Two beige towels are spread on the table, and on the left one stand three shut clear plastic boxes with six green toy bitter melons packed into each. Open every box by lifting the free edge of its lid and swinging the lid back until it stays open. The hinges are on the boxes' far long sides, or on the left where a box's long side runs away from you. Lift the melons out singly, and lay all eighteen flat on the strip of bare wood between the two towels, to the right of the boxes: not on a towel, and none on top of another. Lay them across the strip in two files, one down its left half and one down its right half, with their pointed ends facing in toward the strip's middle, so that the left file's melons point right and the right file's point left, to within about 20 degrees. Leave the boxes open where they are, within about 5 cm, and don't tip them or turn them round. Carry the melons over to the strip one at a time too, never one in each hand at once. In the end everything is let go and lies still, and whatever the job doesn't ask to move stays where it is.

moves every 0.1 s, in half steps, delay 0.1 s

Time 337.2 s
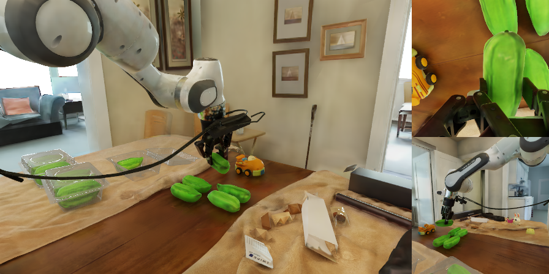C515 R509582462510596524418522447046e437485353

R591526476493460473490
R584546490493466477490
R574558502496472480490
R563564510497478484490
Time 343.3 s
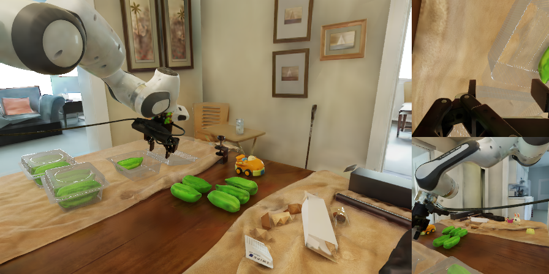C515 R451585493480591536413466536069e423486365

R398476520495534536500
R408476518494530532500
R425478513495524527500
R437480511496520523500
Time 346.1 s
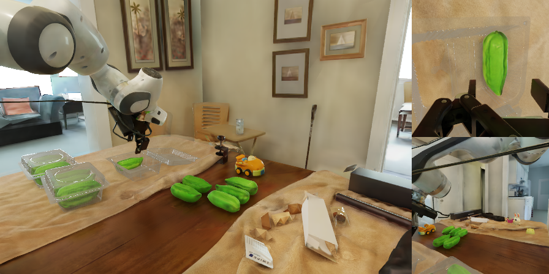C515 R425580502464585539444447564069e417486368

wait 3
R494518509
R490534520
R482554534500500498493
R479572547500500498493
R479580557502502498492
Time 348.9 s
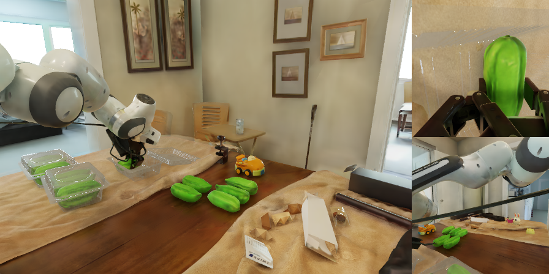C515 R416602514465585539444448564048e412511379

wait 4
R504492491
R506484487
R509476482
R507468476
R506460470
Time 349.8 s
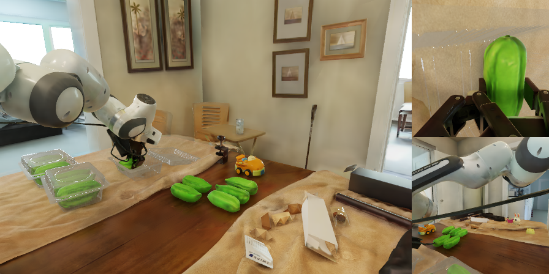C515 R417602515466585540444447564048e413510378

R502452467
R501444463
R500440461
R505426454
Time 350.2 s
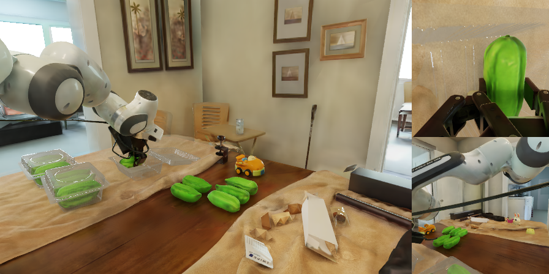C515 R420599513467585540444448565048e414506377

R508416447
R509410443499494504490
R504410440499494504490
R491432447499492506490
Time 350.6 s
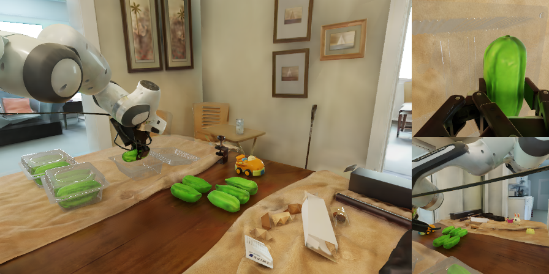C515 R425590510468586540444449565048e415498374

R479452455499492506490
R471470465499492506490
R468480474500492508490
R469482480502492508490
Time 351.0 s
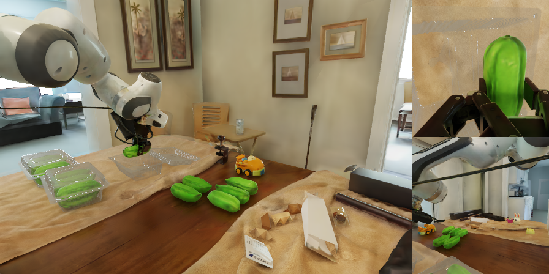C515 R427585506469586540444450566048e416492371

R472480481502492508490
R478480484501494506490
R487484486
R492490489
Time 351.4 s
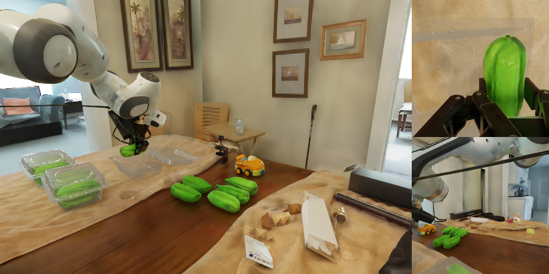C515 R424583505466585540444448564048e416490370

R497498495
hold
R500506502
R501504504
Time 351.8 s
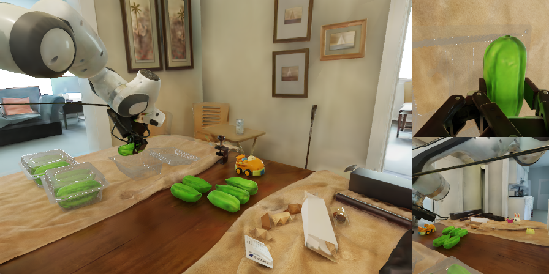C515 R423582503465585539444448564048e416488369

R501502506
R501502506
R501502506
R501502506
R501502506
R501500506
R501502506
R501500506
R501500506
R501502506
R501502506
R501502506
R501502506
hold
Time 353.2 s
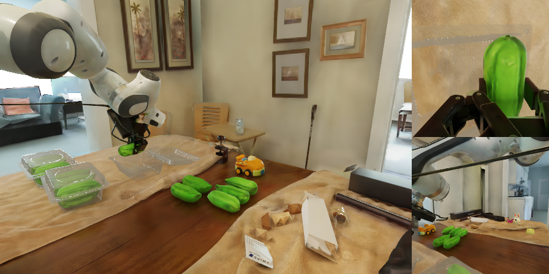C515 R424582503465585539444447564048e417488369

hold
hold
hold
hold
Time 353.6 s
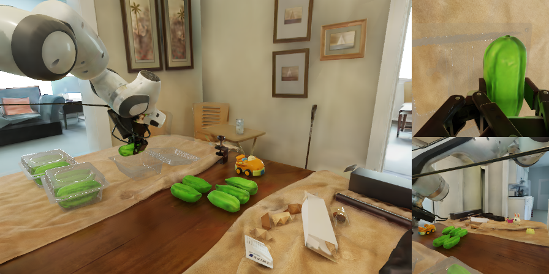C515 R424582504465585539444447564048e417488369

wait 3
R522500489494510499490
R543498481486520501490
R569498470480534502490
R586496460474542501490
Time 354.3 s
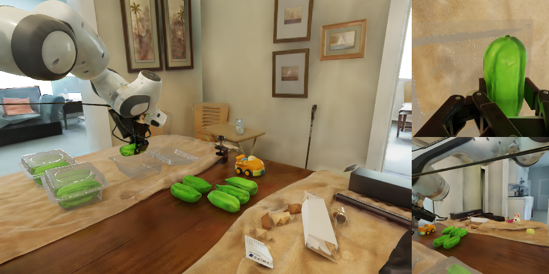C515 R426583503466586539448448568048e417489369

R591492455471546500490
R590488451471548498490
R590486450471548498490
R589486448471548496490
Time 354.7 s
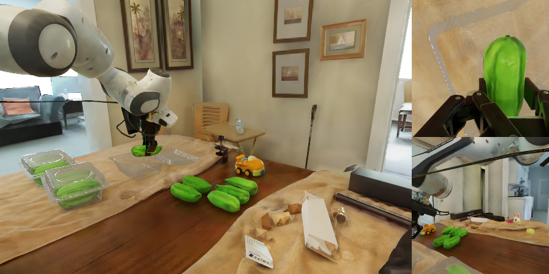C515 R440583499473589536466456583048e417488369

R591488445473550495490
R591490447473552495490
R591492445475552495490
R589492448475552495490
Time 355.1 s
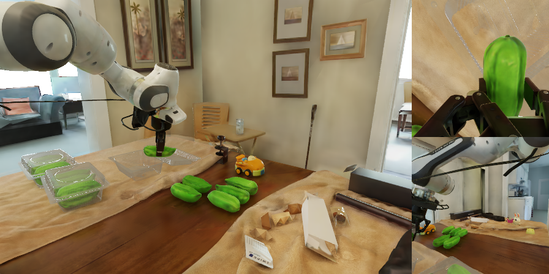C515 R454582494481593532488466593048e417487368

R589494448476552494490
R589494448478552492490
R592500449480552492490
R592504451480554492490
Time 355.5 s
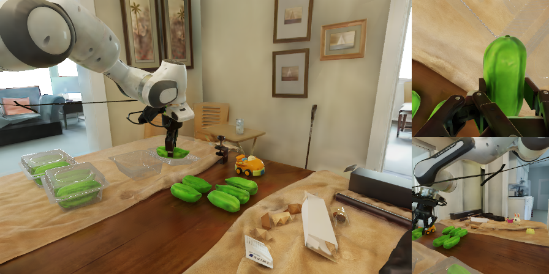C515 R467582487490596527512474596048e418487368

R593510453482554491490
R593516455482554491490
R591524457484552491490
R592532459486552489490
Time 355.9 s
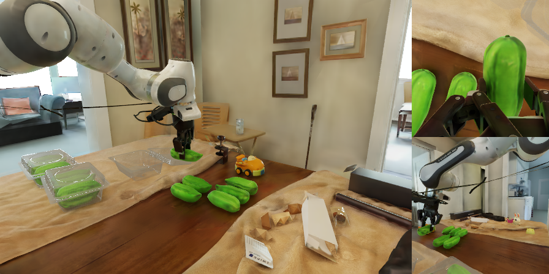C515 R481583481499598522536480591048e419489369

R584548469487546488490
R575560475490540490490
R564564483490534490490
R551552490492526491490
